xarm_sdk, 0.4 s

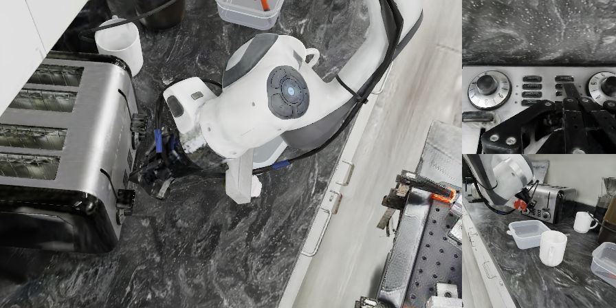R 613 126 65, 62 19 -77, -29 96 0, 0. Camera 288 520 963, 19 -47 -86, -92 -38 0
arm.set_servo_cartesian([612.7, 126.3, 64.7, -179.7, 40.1, -162.7])
arm.set_gripper_position(1)

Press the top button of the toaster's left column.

arm.set_servo_cartesian([624.9, 129.9, 64.3, -179.7, 40.2, -162.6])
arm.set_gripper_position(0)
